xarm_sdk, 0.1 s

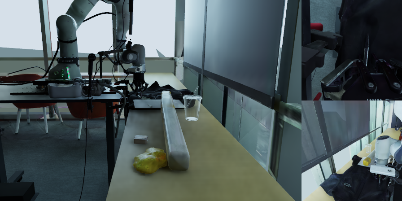R 427 114 28, -1 -1 -100, 97 23 -1, 26. Camera 512 -1566 365, 0 98 -22, 100 0 0
arm.set_servo_cartesian([427.1, 114.0, 28.4, -179.5, 0.2, 103.4])
arm.set_gripper_position(248)

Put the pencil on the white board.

arm.set_servo_cartesian([427.0, 114.0, 28.0, -179.7, 0.1, 103.5])
arm.set_gripper_position(249)
